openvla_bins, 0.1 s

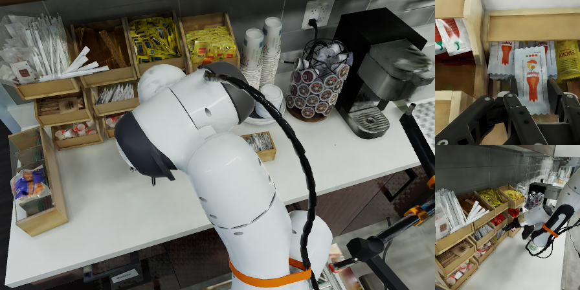R -157 -144 1089, -15 -19 97, -98 15 -12, 37. Camera 904, 1 -61 -79

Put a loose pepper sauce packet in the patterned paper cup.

129 128 123 126 128 128 104
